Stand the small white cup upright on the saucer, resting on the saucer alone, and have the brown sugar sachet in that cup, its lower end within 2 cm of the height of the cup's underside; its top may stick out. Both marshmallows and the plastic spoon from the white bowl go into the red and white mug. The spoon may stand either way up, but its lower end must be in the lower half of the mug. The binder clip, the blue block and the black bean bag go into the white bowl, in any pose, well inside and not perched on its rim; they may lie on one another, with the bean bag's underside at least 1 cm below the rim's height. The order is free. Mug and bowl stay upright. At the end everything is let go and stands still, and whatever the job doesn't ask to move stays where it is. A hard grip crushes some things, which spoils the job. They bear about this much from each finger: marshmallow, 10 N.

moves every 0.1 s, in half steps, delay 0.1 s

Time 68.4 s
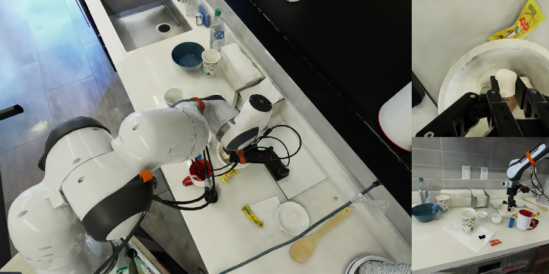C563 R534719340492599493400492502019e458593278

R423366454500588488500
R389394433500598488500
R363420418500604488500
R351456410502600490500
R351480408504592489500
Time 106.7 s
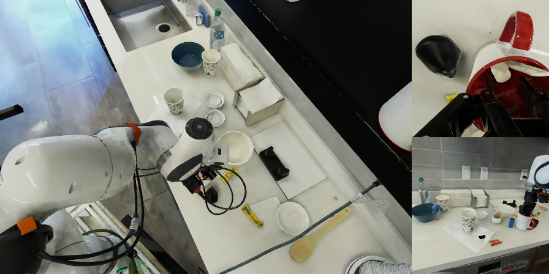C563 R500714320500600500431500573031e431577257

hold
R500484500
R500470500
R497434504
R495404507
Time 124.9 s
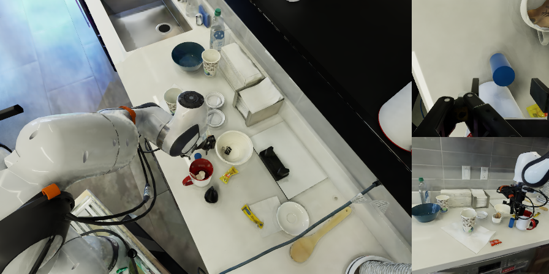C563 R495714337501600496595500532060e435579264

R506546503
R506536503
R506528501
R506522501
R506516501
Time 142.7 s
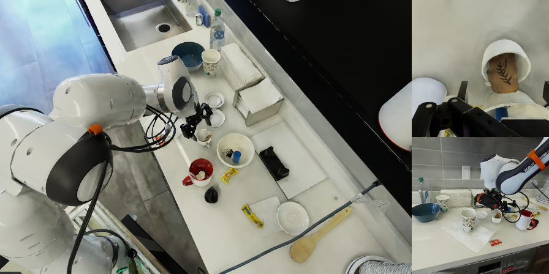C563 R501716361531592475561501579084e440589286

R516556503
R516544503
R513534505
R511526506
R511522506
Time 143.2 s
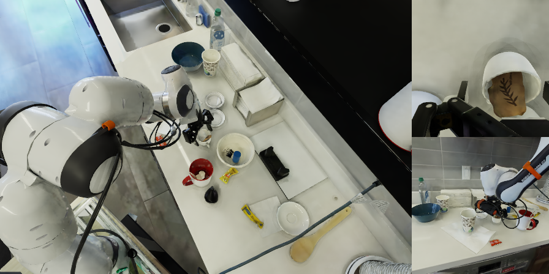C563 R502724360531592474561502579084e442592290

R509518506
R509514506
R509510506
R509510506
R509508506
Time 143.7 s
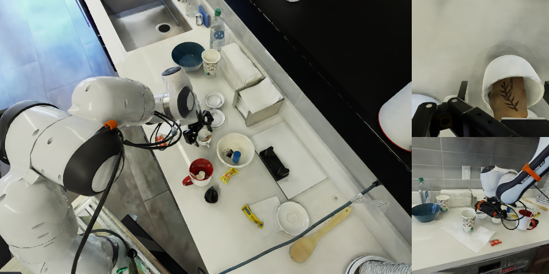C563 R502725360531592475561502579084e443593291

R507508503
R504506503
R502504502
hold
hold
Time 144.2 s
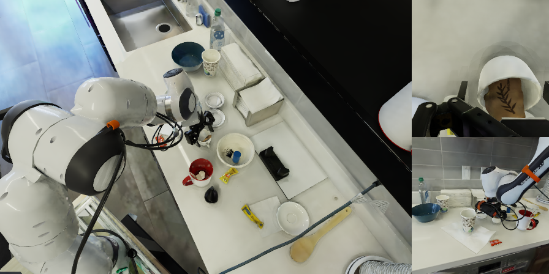C563 R503727361531592476561500579084e443593291

hold
hold
hold
hold
hold
hold
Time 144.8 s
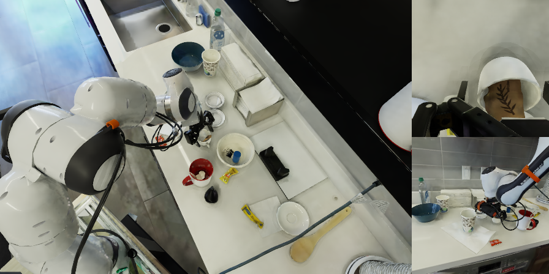C563 R503727361531592476560500580084e443593291

R500498500500502500460
R500498500500500500460
R500498500500500500460
R500498500500500500460
R500498500500500500460
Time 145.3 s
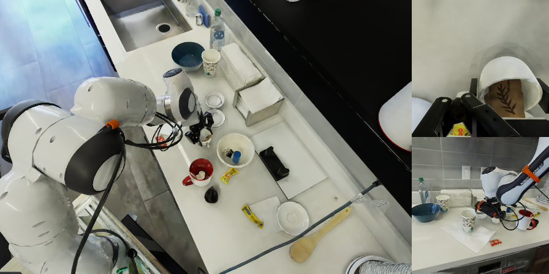C563 R503727361531592476560500580064e443593291

R500498500500500500460
R500498500500500500460
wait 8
R498484502
R495468503
R491438506
R485412503
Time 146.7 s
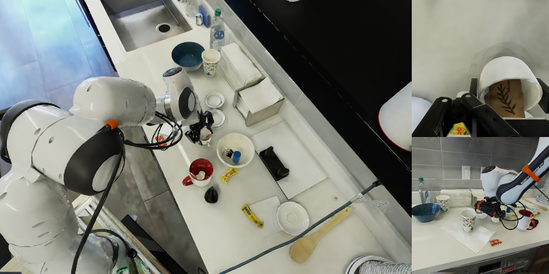C563 R503725362532592477560499580064e442592290

R506400479498506502490
R527398454499510504490
R565406417499518506490
R595416388498524508490
R616442364498528508490
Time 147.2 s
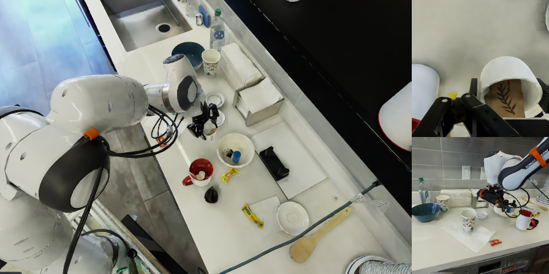C563 R510708358532591476565497576064e440587283

R622464355498528508490
R620492354500526508490
R617512358500524508490
R616524366500522508490
R620534375503522507490
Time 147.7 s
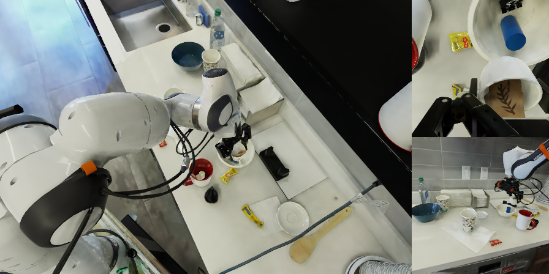C563 R536701331526591469578499563064e445585275

R627542380503522507490
R634544386503524505490
R640546389503524505490
R643546391502524502490
R635546402502520502490
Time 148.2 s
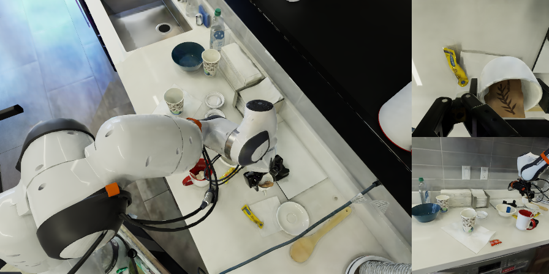C563 R559706305520592466587500549064e454589274

R627546413502518502490
R607542431502514502490
R592538447502512502490
R570530467502508502490
R551526481502506502490
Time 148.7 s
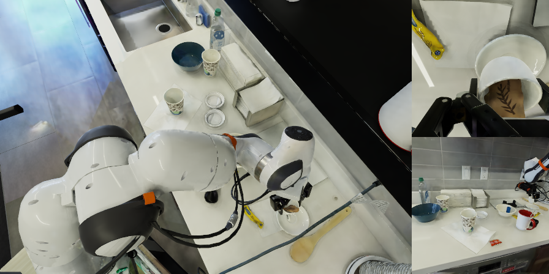C563 R578711287516592463592499538064e466597276

R532520494
R518516501
R510512502
R506512501
R502512500
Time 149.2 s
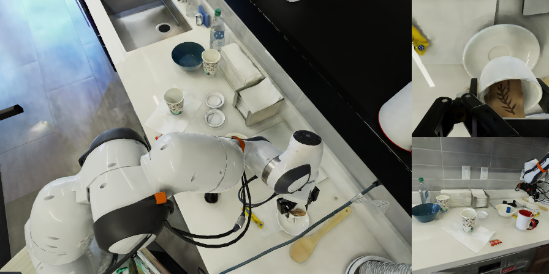C563 R583712285516591463593498537064e470600277

R502510498
R500508498
R500504500
hold
R497500504
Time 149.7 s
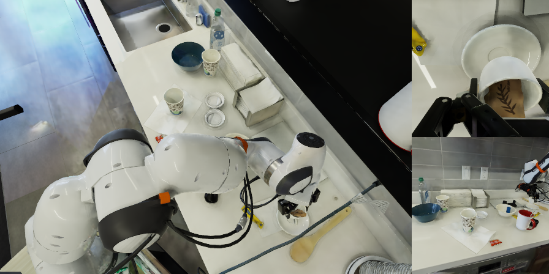C563 R584714285514592463593500537064e471601277

R497498504
hold
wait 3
R502508492
R507516485
R510532480
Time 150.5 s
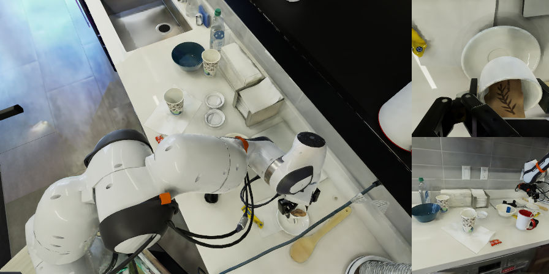C563 R584714285514592464593500536064e471602277

R515548476
R516552483
R516552489
R515542497
R516534501
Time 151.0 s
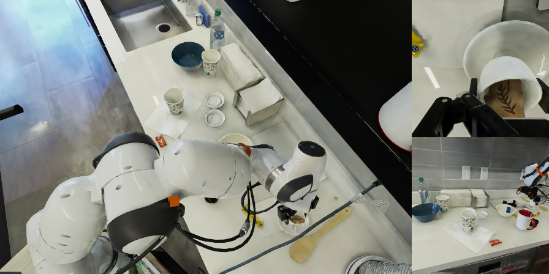C563 R584721280512592462593502535064e474604277

R516524503503498494490
R516520503503498494490
R514514503503498494490
R513510505
R513508505
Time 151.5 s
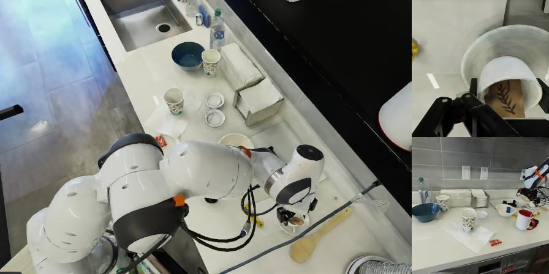C563 R584724280512592463593502536064e475606277

R511506504
R511506504
R511506504
R509506504
R506506501
R502506500500500500521
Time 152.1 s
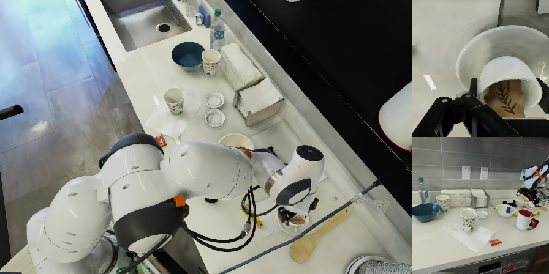C563 R586724281514592464593500537064e476606277

R500504500500500500521
R498504498500500500521
R498504498500500500514
R498500498500500500505
hold
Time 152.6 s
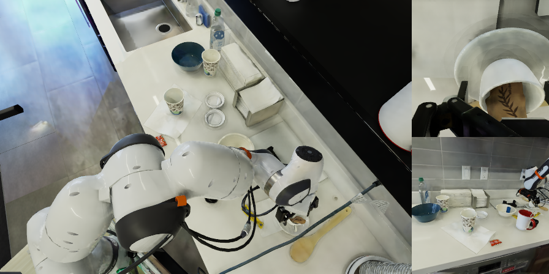C563 R586726281514592464593500537084e476607277

R500496498
R500496498
R498496500
R498496500
R498496500
R498496500
R498496502
R498496502
R498496502
R498496502
R498496502
hold
hold
hold
R496502499
R496502499
R496502499
R496502499
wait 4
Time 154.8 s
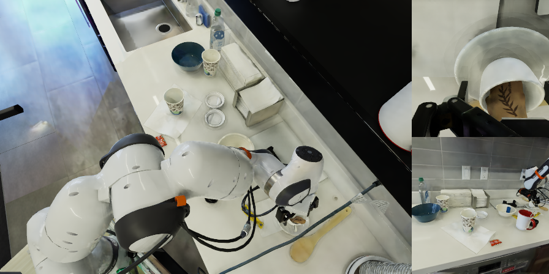C563 R586725281514592464593500537084e475606277

hold
R497482504
R497468507
R491432517
R485402524
R445396530506504503500
R410402533513508505500
R359434534525514507500
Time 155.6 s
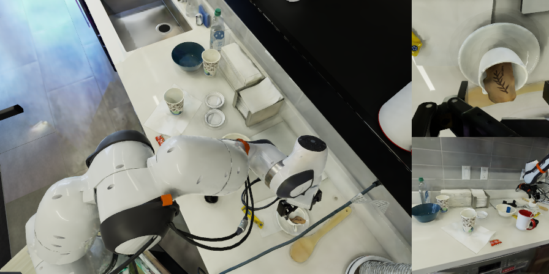C563 R584713285515593466593499536084e470600275

R319462530533520508500
R293484527535522509500
R284494531535520507500
R283500535536520505500
R287502536536520503500
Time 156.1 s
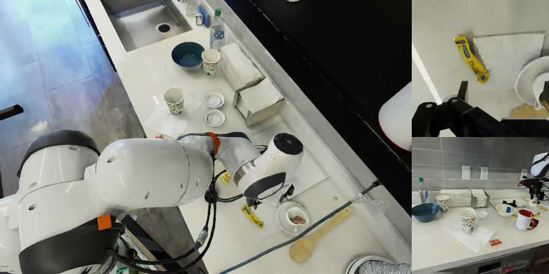C563 R553708291505598482596500527084e453586265

R304504533536522503500
R323504529534522503500
R357504523530520502500
R384502520524518501500
R424500516518514500500
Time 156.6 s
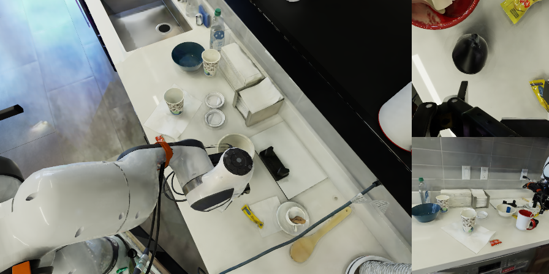C563 R519711297498600501598502517084e435578252

R451496513513512496500
R480492510509510496500
R498490510505508495500
R508490510503508494500
R513490509503506494500
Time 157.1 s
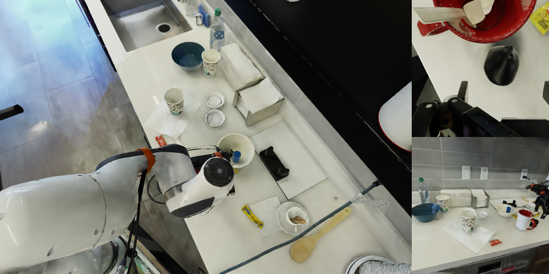C563 R509712298497600508599502514084e428577246

R513490509501506496500
R513490509501506496500
R511490506501506496500
R511492504
R508496500
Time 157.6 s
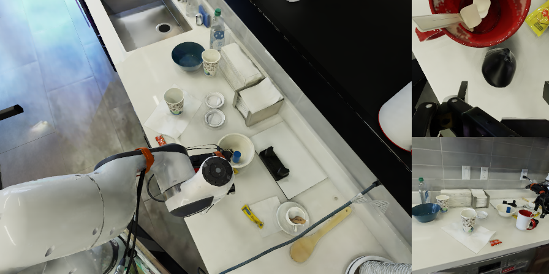C563 R510711299498600509599501512084e428577246

R507498497
R505500497
R505500497
R505500497
R503502496
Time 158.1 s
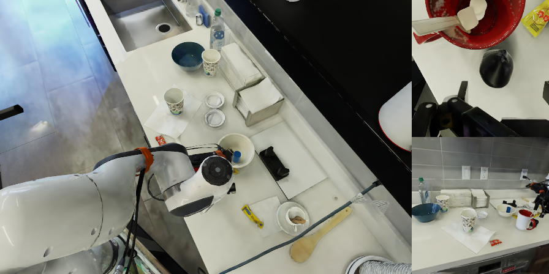C563 R510711300499600509599500511084e428576246

R503502496
R501502496
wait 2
R498518498504502501500
R496534497510508502500
R496556499510508502500
R494574499510504502500
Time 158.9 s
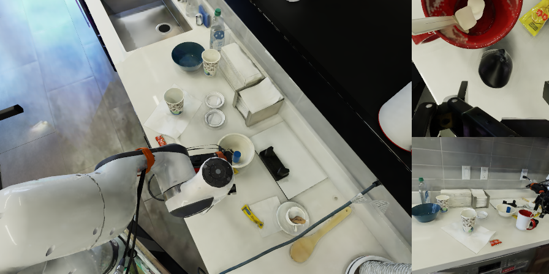C563 R511712299499599511600500509084e429577247

R496578501506502501500
R497574506
R498560508
R500550508
R501536506
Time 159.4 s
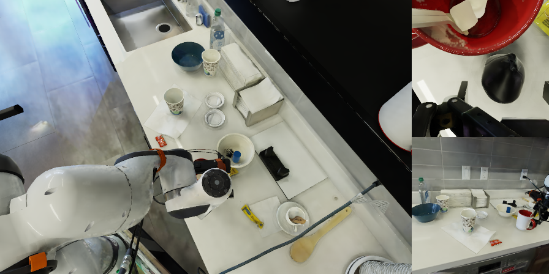C563 R510724299498599513600501506084e436578254

R503526507
R505516507
R505508507
R505504505
R505504505
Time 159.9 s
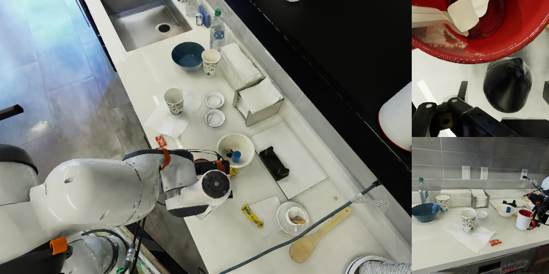C563 R509727300498599513600501506084e439579257

R503504505
R503504505
R504504503
hold
hold
